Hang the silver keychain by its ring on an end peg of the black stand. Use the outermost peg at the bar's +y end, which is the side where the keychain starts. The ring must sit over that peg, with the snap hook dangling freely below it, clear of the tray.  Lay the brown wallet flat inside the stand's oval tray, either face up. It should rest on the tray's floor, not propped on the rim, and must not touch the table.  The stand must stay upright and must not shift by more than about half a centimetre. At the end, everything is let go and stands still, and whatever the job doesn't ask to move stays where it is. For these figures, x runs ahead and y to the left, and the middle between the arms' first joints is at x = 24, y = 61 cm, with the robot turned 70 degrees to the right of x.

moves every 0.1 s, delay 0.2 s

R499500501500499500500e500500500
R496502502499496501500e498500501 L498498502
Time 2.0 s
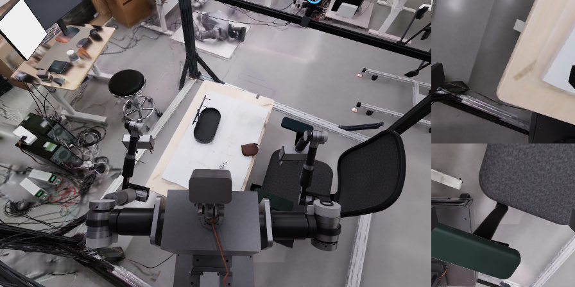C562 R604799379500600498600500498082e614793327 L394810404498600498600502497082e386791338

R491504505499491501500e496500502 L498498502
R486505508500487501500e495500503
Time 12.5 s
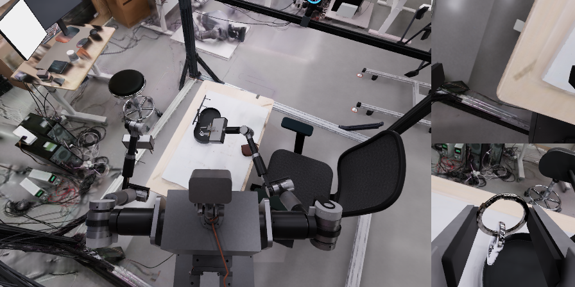C562 R479806444416543532527482595029e572786337 L394810404498600498600502497082e386791338

R506500509496505504500e499501498
hold
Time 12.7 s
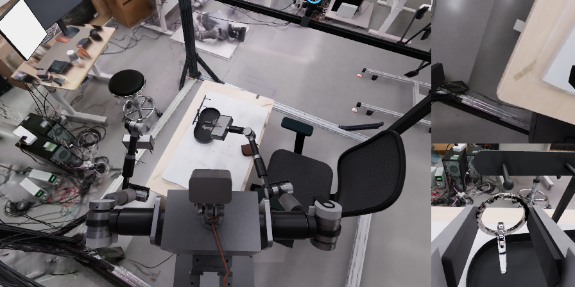C562 R483805452416535541543496590029e571787335 L394810404498600498600502497082e386791338

hold
hold
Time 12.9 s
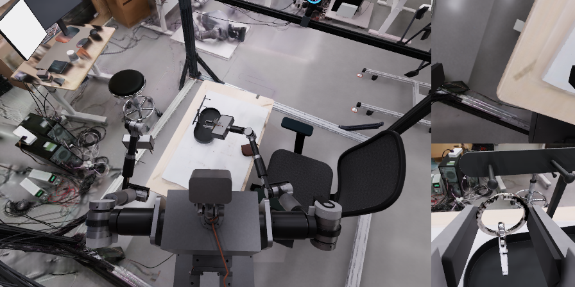C562 R484805453416534543545499589029e571787335 L394810404498600498600502497082e386791338

hold
R493500501e496498500
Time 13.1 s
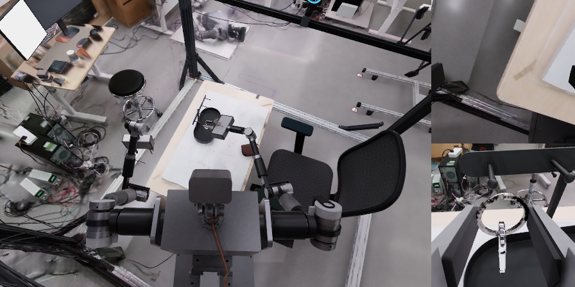C562 R484805453416535543545499589029e571787335 L394810404498600498600502497082e386791338

R482500503e490494504
R479501502e489493504
R488499501e494496502
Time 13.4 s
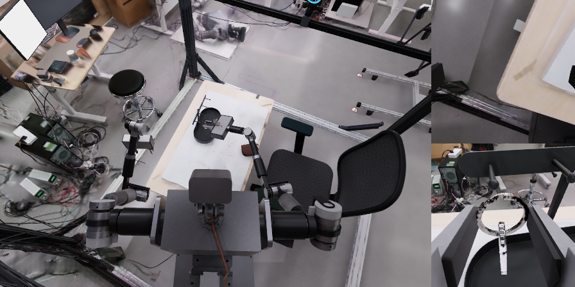C562 R482806454417535543546500589029e570786335 L394810404498600498600502497082e386791338

R497500500
hold
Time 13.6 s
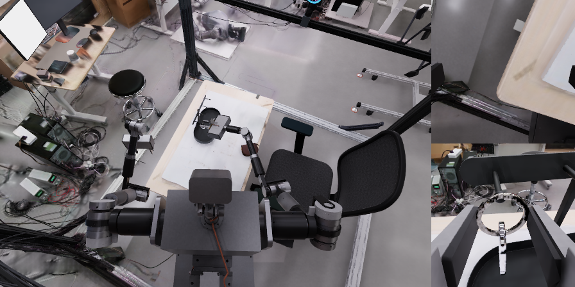C562 R479806454416535543545500589029e568785336 L394810404498600498600502497082e386791338

hold
hold
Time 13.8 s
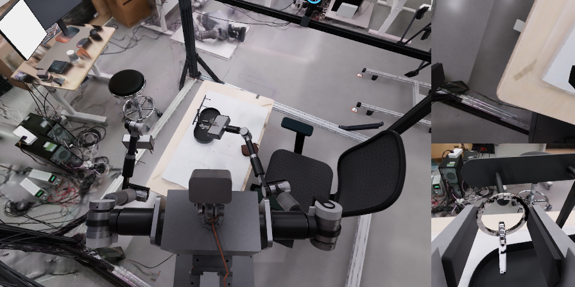C562 R478806454416535543545500589029e567785337 L394810404498600498600502497082e386791338

R493500503e496496503
R480501509e488488510
R477501509e487486511
R487499503e493493505
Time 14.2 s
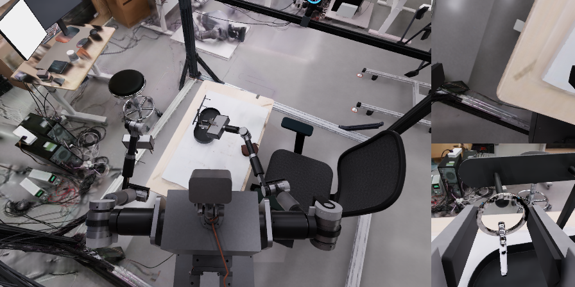C562 R476807455417535543545500589029e566783338 L394810404498600498600502497082e386791338

R497499501
hold
